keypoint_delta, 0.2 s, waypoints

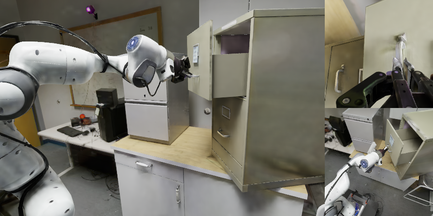R 126 48 854, 64 38 66, 48 -88 4, 12. Camera 590, -1 23 97, 100 5 0

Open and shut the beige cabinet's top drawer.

R619501517512489496500508495
